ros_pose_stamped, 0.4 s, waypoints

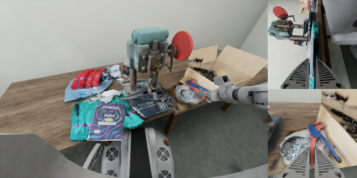R 297 -411 28, 73 12 -67, 23 -97 7, 13. L -30 199 -27, 98 -19 -5, -6 -5 -100, 20. Base. Camera -228 25 532, 75 0 -67, 0 -100 0
right_pose: {position: {x: 0.2972, y: -0.4110, z: 0.0281}, orientation: {x: -0.906, y: -0.120, z: -0.406, w: 0.014}}
right_gripper: {position: 0.0125}
left_pose: {position: {x: -0.0297, y: 0.1992, z: -0.0266}, orientation: {x: -0.476, y: 0.545, z: -0.545, w: 0.424}}
left_gripper: {position: 0.0197}
base: {forward: 0.0000, left: 0.0000, turn_left: 0.000}

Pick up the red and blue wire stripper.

right_pose: {position: {x: 0.2945, y: -0.4095, z: 0.0304}, orientation: {x: -0.908, y: -0.120, z: -0.402, w: 0.017}}
right_gripper: {position: 0.0000}
left_pose: {position: {x: -0.0280, y: 0.1996, z: -0.0232}, orientation: {x: -0.482, y: 0.547, z: -0.544, w: 0.416}}
left_gripper: {position: 0.0392}
